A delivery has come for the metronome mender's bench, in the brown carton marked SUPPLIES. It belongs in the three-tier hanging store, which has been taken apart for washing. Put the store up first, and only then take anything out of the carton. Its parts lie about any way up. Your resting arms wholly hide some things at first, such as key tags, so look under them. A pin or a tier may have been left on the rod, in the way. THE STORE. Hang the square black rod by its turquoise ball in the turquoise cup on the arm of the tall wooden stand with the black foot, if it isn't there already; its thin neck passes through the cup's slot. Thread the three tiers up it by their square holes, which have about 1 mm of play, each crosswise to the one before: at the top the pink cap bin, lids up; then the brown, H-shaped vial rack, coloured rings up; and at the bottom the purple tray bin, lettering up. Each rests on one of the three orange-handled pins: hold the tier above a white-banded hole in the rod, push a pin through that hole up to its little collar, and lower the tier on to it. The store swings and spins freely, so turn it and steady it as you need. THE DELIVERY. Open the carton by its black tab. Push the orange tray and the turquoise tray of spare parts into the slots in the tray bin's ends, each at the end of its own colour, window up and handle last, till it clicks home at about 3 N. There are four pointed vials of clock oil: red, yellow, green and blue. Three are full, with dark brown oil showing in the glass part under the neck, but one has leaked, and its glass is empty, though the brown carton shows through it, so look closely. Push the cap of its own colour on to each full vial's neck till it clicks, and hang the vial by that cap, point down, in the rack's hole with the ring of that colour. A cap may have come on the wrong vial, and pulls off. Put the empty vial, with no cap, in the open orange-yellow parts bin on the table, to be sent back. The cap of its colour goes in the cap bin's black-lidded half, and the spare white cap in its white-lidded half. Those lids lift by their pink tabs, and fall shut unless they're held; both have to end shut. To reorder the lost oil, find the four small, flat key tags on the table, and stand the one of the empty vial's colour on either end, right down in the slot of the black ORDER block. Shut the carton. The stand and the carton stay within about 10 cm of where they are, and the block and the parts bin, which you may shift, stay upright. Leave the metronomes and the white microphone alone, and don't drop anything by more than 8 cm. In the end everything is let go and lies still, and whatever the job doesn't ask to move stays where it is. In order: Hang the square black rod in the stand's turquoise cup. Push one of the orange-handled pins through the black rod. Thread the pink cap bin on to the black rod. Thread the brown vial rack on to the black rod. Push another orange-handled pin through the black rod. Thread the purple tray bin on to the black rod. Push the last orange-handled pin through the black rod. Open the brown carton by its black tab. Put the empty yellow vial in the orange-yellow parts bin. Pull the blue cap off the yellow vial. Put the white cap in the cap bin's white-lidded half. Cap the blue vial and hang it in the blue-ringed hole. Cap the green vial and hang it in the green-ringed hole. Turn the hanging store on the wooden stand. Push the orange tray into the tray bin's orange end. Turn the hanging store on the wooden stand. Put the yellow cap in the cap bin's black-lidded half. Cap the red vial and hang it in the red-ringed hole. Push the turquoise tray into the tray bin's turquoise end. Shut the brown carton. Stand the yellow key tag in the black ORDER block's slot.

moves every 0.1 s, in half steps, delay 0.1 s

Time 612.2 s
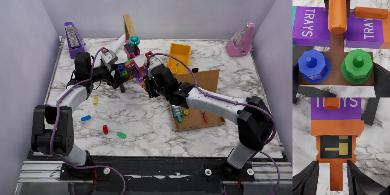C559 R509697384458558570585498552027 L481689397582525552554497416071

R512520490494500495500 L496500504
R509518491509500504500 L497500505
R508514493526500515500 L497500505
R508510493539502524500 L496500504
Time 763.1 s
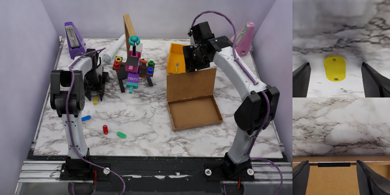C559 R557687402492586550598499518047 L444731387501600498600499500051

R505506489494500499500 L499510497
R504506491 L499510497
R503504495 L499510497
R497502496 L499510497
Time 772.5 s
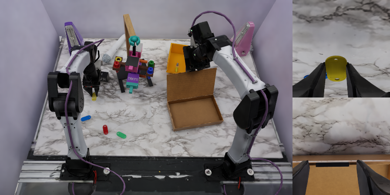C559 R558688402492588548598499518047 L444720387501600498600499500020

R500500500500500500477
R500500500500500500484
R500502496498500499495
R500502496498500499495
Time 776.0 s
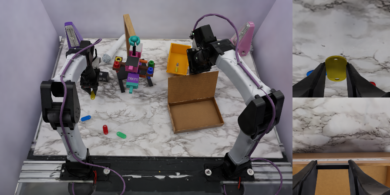C559 R559687397493587549599498517030 L444711386501599517600499498020

R509486442509502500500 L495446524557506493490
R509488442509502500500 L494452526557506493490
R509494442511502501500 L492454530559506494490
R509500442511502501500 L491450531562506493490
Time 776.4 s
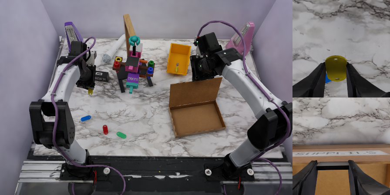C559 R561685386493585551599498517030 L443702386503591542600498496020

R510508440511502501500 L491448536566508493490
R509516437509502500500 L491450536566508493490
R511528434507502499500 L491452536566508493490
R511538432505502498500 L490448538568510494490
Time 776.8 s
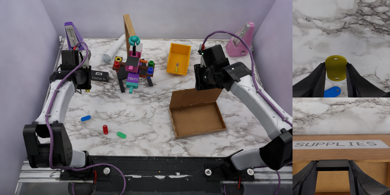C559 R563684376491581557599499517030 L440696387506577564600498494020

R512552430503504499500 L490448538567510495490
R512562430501504498500 L490446538569510496490
R513576433499504497500 L494446539568510494490
R512588435496504498500 L497446538569508492490
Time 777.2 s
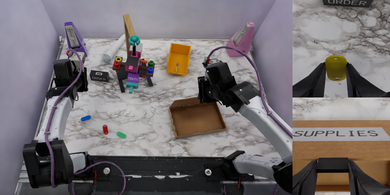C559 R565686365489576564598499518030 L438693388508558581600497492020

R512600439495506497500 L497452541566508493490
R511612443491506496500 L499454542566510493490
R510616453494508495500 L504464547562510493490
R500500500500500500500 L500500500500500500490
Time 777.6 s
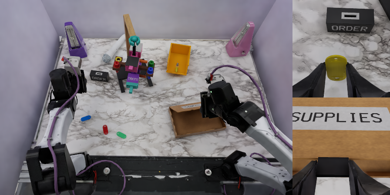C559 R567693355488574566598499519030 L436691391510537592599497490020

R500500500 L500500500500500500490
R492448525506500505500 L499496493
R487458527511498505500 L498492499
R486468524511498505500
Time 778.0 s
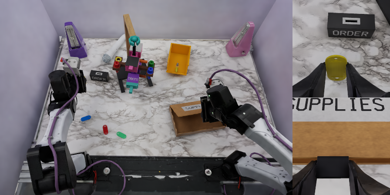C559 R568697351490578562598497519030 L436692391511536593599496490020

R485466526513498506500
R485466526513498506500
R486488515513498506507 L514500507515502501490
R488510505512500508500 L527500513527504500490
R491526496510502507500 L532494525536504500490
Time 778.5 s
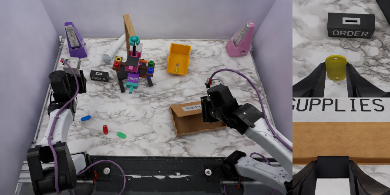C559 R568697351490578562598498519030 L436692391511535593599497490020

R496542487510502507500 L534478539545506500490
R495554482504504504500 L523476561546502498490
R496564480 L519492570544502497490
R495568482 L511502581539500497490
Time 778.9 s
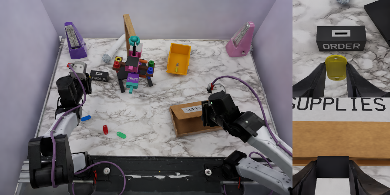C559 R569700348488574566598498520030 L441695396514523596599499485020

R496566487 L508500587539500497490
R494550495502504505500 L504482573537498498490
R493544501504504506500 L504480573537498498490
R492544503504504506500 L503476575537500498490
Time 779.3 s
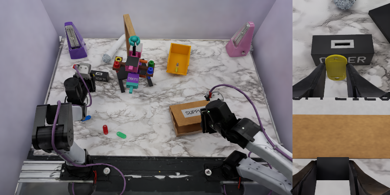C559 R570708345488576564598498520030 L442705405515518597599500485020

R493544501504504504500 L504488573532500498490
R491548500504504504500 L505488549524500496490
R490548502504504504500 L505472527521500497490
R492550503502504505500 L505454516521500497490
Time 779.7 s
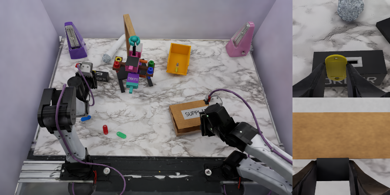C559 R570714344489576565598498520030 L441710413515511598599501485020

R492552503502504505500 L504458515519500498490
R490530506504504506500 L504466513514500498490
R489512508504504506500 L505470512513500497490
R489502508504504506500 L504478509511500496490
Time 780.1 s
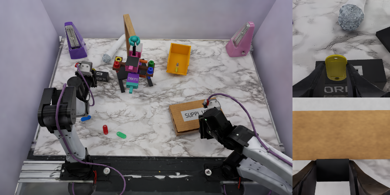C559 R570719343489576564598498520030 L442706414515506599599502485020

R489500508504504506500 L504488506506500496490
R489500508504504506521
R489500508504504506521 L499506502
R489500508504504506516 L500508500
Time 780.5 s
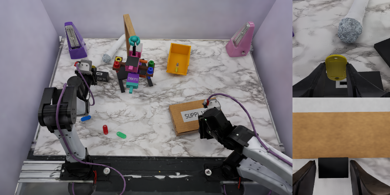C559 R570719343489576564598498520042 L442703415515501599599502485020

R489502508504504506500 L501508498
R492502507 L501506498
R496504504 L501504498
R502506501 L499504497
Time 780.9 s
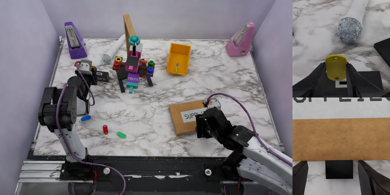C559 R568718344487574566598501519050 L442703415515501599599501485020

R503508499 L499504497
R506508496 L499504497
R506496496 L499504497
R506486496 L499504497
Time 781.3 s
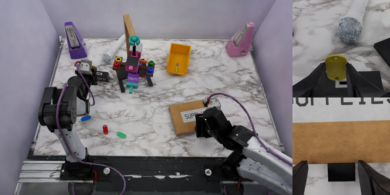C559 R568718345487573567598502518050 L442703415515501599599501485020

R504478496 L501504498
R504472496 L501504498
R503464499 L499504497
R502462501 L499504497
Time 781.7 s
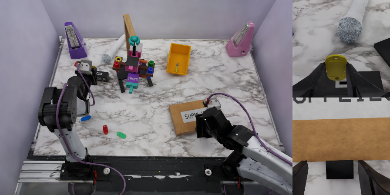C559 R568717344488574566598501518050 L442703415515501599599501485020

R503464499 L498504499
R504466497 L501504498
R504472496
R504478496
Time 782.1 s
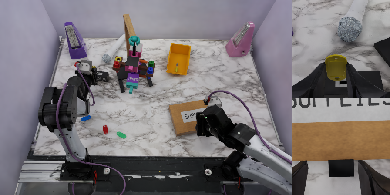C559 R568714345487574566598501518050 L442704415515502599599501485020

R504484496
R504486497
R504484497
R503486499
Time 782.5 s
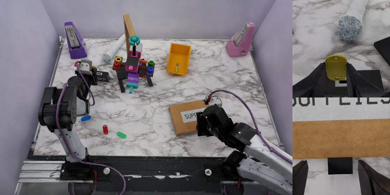C559 R568713344488574566598500518050 L442704415515502599599501485020

R503490499
R503496499
hold
hold
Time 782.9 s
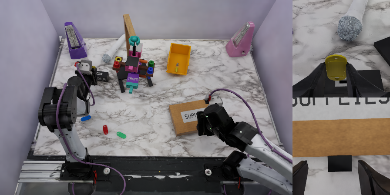C559 R569712344488575565598500518050 L442704415515502599599501485020

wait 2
L504506502
L509510504
L509510504
L510512507
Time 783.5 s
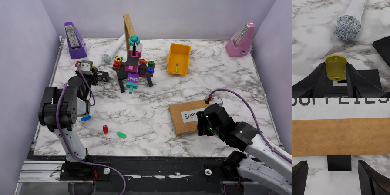C559 R569712344488575565598500518050 L443705415515503599599501485020

L507512508
L506508510
L506506510
L507502513506498501490
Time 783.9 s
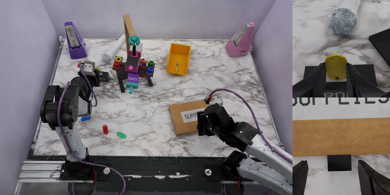C559 R569712344488575565598500518050 L445708415516505599599500484020

L507498513506498501490
L504494511506498501490
L499488511508498502490
L496484512509498500490
